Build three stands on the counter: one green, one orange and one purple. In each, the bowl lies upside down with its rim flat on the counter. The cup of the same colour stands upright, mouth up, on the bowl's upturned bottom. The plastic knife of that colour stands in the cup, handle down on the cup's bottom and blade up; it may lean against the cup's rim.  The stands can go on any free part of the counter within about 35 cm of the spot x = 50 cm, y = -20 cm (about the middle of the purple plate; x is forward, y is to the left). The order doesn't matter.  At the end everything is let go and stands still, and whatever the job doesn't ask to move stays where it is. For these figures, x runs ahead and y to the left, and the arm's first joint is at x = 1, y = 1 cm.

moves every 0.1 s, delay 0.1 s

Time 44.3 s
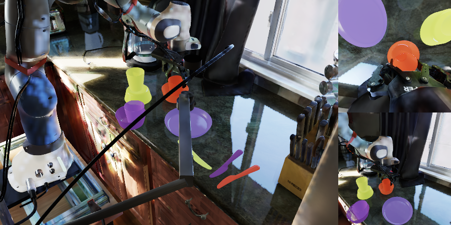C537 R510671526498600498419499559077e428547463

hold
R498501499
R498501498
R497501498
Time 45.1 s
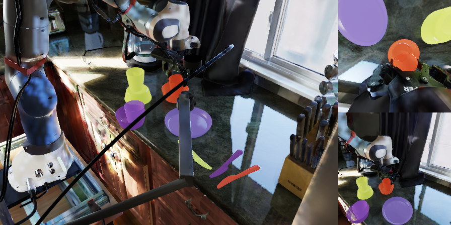C537 R510668526500600500419500559077e425545461

R487436508499492501490
R480441519499485501490
R472460531499481502490
R467476537499479502490
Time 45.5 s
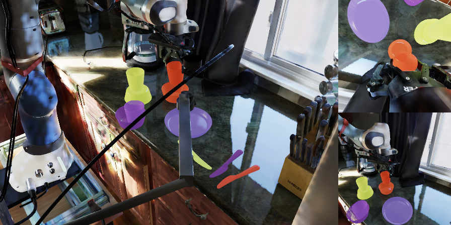C537 R507653528501600501415501552077e420542458

R472488533498482502490
R473496532498483502490
R474499532498482502490
R478500528498484502490
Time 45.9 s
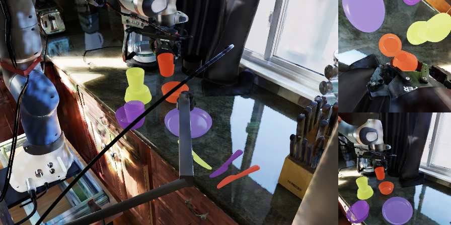C537 R497650538501600501406500535077e417542458

R477507530498483502490
R478512532498482501490
R482513529498484501490
R484520530499483500490
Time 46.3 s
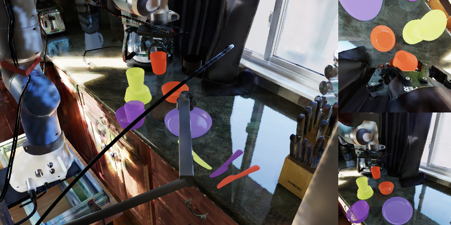C537 R488653547499600500401499516077e417542461

R488524528499483500490
R491525526499484500490
R496519519499489500490
R499517515500491500490
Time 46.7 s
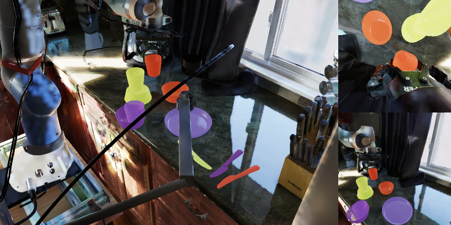C537 R483660552499600499400499502077e418544464

R502515512500491500490
R503514510500492499490
R502513510500493499490
R501512509500494499490
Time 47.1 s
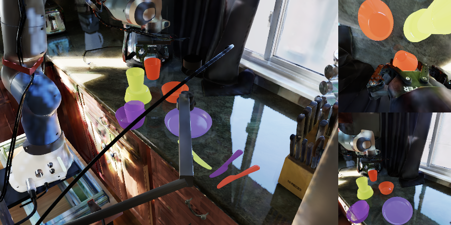C537 R482665554499600499400499493077e420545467

R501510508500494500490
R501509508500495500490
R501508508500495500490
R501508508500495500490
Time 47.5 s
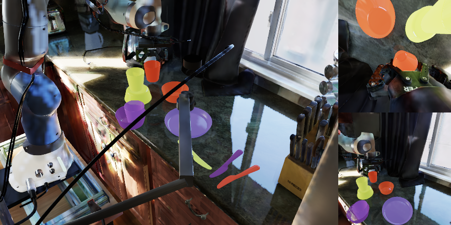C537 R482668555499600499401499488077e422546468

R502506507500497499490
R502503507
R503501506
R502499506
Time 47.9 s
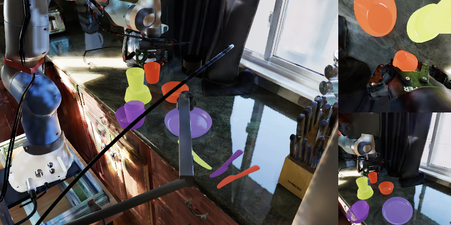C537 R481670555499600500401499485077e422547469

R502499506
R502499506
R502499505
R503499505
R503499504
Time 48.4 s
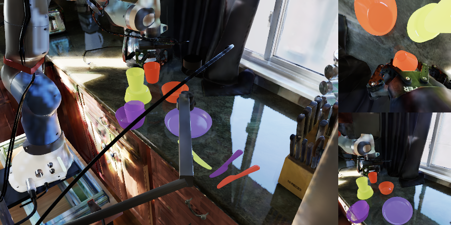C537 R481670556500600500401500484077e422547469

R503500503
R502500501
hold
hold
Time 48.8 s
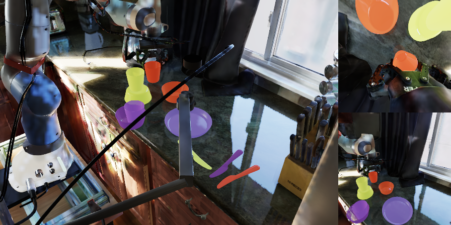C537 R482670557500600500401500484077e423547470

R499499498
R499499498
R499499498
R499499498
R499499498
R499499498
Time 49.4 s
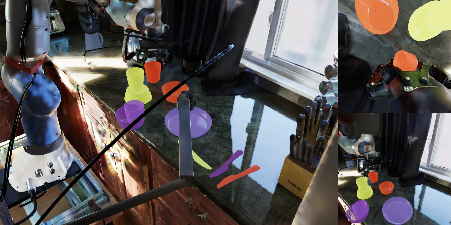C537 R482670557500600500401500485077e423547470

hold
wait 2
R500504500
R500510500
R500510500500499500514
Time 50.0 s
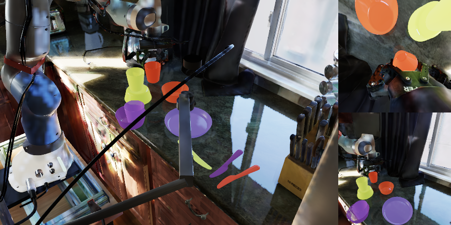C537 R482670557500600499401500485077e423547470

R500509500500500500511
R500507501500500500511
R500505501501500500505
R501505501
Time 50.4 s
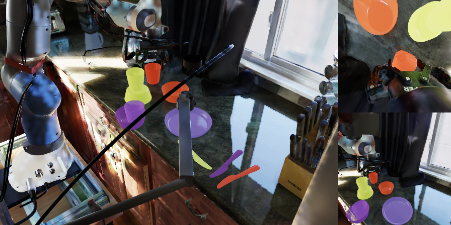C537 R482672556499600499401499484088e424548470

R501505501
R500504502
R500504502
R500502502
hold
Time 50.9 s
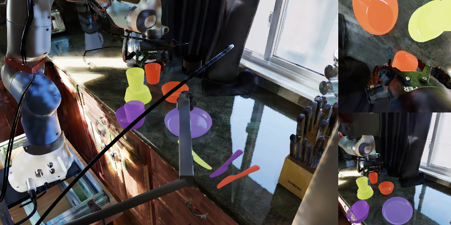C537 R482673557499600499401499485088e424548471

hold
R499493500
R499486499
R499471499
R499456499
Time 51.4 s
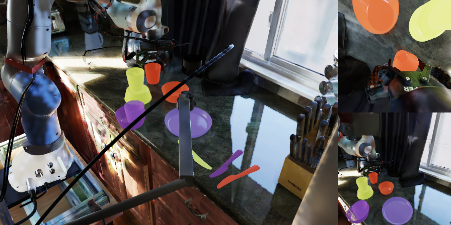C537 R482672557500600500401500485088e424548470

R505450493505497506487
R511448487510495511487
R519454481515493515476
R525460477517492516486
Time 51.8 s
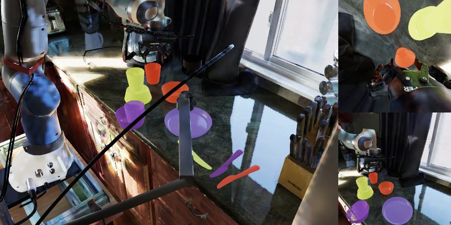C537 R485661557496600506402497483075e422545466

R527468476518491516473
R528473477519491516483
R529481479520491516473
R531487480521491515480
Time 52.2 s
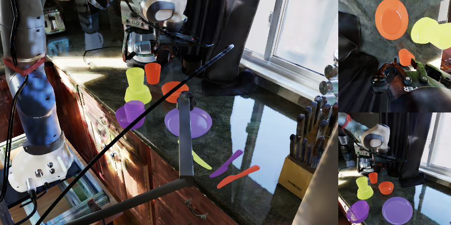C537 R495652548481595523404486476050e424544460

R532497483522490515489
R533506485523490515500
R533514488524491515500
R533519490524491514500
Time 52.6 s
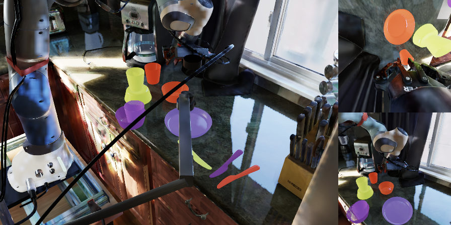C537 R505652540466586539408479466034e432547458

R524513497518493510500
R521513500518493509500
R517511502517494509500
R516509502517494508500
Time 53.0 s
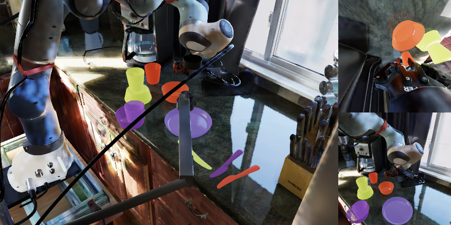C537 R512659535456574551412476458034e444554457

R513505502513495506500
R512504503512496506500
R509502504512496505500
R508501505512496505500
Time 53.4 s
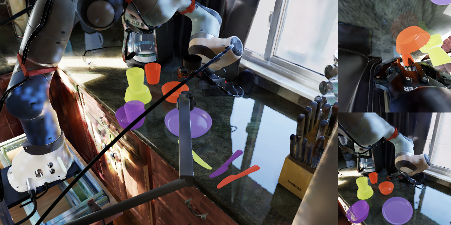C537 R516664533450566556415476454034e452561457

R507501504511497504500
R507500504510497504500
R506499504510497504500
R506498504510497504500
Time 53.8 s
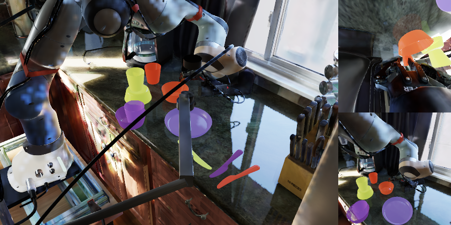C537 R517667532447560560416476451034e456565456

R506498504510497503500
R504497504508497502500
R503495505507498502500
R501492506505498502500
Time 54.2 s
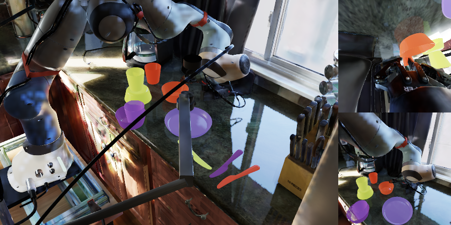C537 R519669532446557562417476449034e459568455

R501490506505498501500
R500490506505498501500
R500490505505498501500
R500493504504499501500
